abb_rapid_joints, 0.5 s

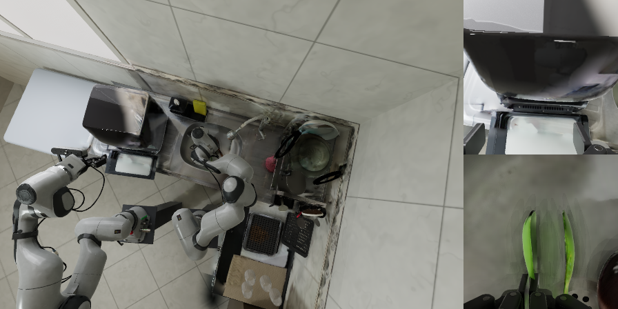R joints 120 -70 -123 -119 -81 129 19, 518 -171 49, -3 6 -100, 50 -87 -7, 6. L joints 3 -64 6 -159 3 125 8, 355 258 553, 51 0 -86, -4 -100 -2, 89. Camera 252 -401 1514, 15 1 -99, 6 -100 0
T_ROB_R: MoveAbsJ [120.2,-69.5,-122.8,-119.4,-81.1,129.1,18.8], vmax, fine, tool0;
T_ROB_R: g_MoveTo 6.2;
T_ROB_L: MoveAbsJ [2.6,-63.9,6.4,-158.7,3.5,124.5,7.5], vmax, fine, tool0;
T_ROB_L: g_MoveTo 89.2;

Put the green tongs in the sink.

T_ROB_R: MoveAbsJ [119.7,-69.6,-122.5,-119.7,-81.2,128.7,18.7], vmax, fine, tool0;
T_ROB_R: g_MoveTo 0.0;
T_ROB_L: g_MoveTo 89.3;
